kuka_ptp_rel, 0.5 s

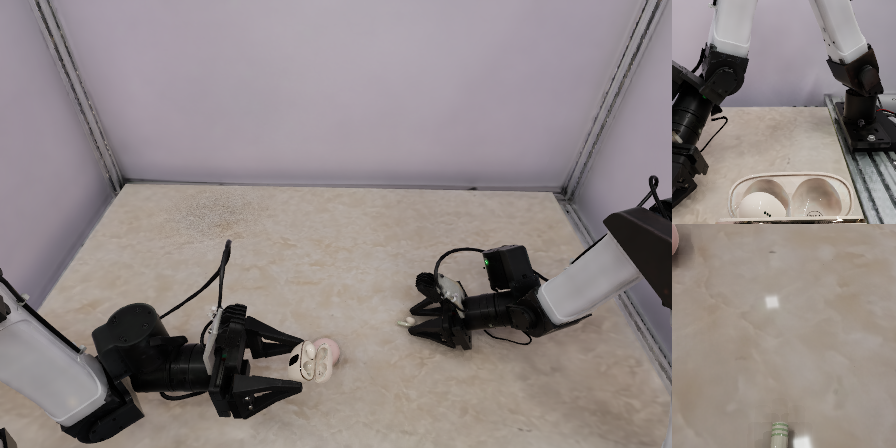R joints 21 116 44 27 -47 -40, 329 -139 15, 17 86 -48, 98 -17 5, 36. L joints -52 96 16 84 36 -2, 142 57 171, 3 -100 4, -100 -3 1, 53. Camera -146 -6 657, 75 2 -66, 3 -100 0

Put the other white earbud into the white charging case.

R: PTP_REL {A1 0.04, A2 0.00, A3 0.12, A4 -0.17, A5 -0.01, A6 -0.03}
R: GRIP(34.9)
L: GRIP(42.8)
